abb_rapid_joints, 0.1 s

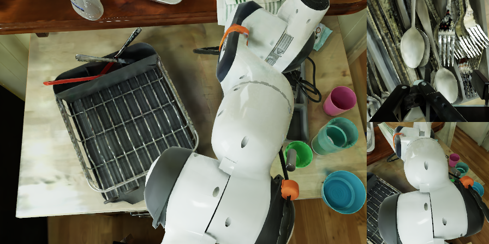R joints -15 33 0 -88 10 120 -11, 678 -152 104, 0 15 -99, 17 97 15, 55. Camera 188 -22 1022, 30 5 -95, 17 -99 0
MoveAbsJ [-15.2,33.4,-0.2,-88.2,10.0,120.4,-11.1], vmax, fine, tool0;
g_MoveTo 55.0;

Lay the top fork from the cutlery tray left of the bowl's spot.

MoveAbsJ [-14.9,34.7,0.1,-91.8,10.1,126.4,-11.5], vmax, fine, tool0;
g_MoveTo 34.3;
